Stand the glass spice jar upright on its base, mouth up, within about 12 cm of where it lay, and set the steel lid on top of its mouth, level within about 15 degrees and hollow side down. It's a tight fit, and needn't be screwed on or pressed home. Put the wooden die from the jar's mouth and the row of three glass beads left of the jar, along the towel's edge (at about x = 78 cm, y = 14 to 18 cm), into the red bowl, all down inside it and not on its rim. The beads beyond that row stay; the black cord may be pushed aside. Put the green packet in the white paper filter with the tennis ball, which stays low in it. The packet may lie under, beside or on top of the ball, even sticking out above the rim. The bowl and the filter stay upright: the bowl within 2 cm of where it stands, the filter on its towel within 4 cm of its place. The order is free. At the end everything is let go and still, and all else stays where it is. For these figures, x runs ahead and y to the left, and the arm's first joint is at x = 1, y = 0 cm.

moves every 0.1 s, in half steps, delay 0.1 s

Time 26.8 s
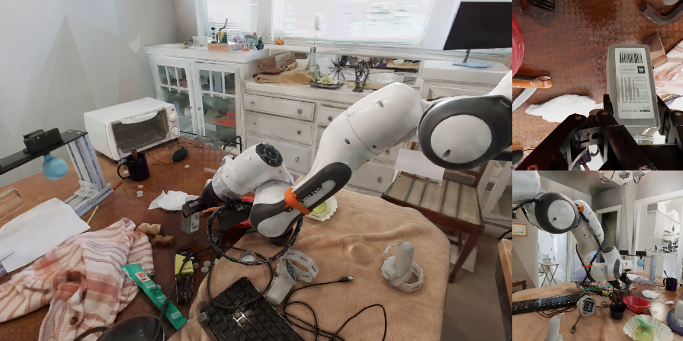C531 R451635410434570526443475422042e587546355

R507524510543462479490
R513532504529476486490e495514490
R516536501517488490490
R512526501512494495490
R506516500507498498490
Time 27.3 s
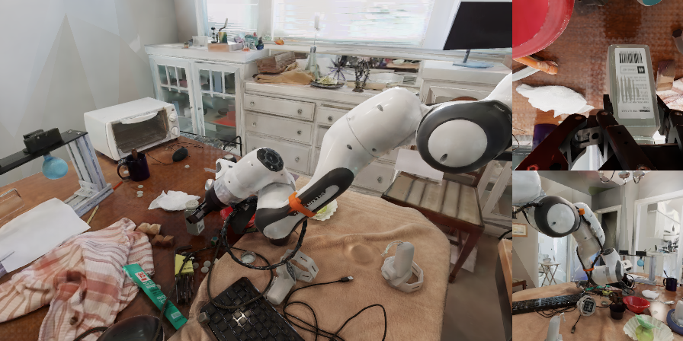C531 R453639410435571527459497409042e587548356

R504510501
R504508501
R506510502
R506512502
R506514500
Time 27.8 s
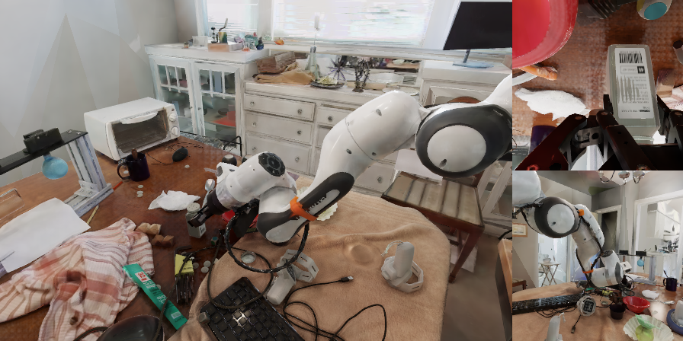C531 R454641410435571527460499408042e587549356

R506514500
R506512500
R506512500
R506508502
R503506503
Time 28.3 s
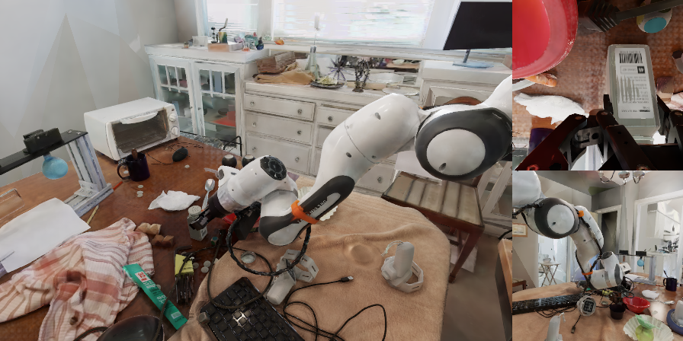C531 R455643409435571527461499408042e587550355

R503504505
R503504505
R503504505500504500523
R503504505500504500523
R501504502501504498523
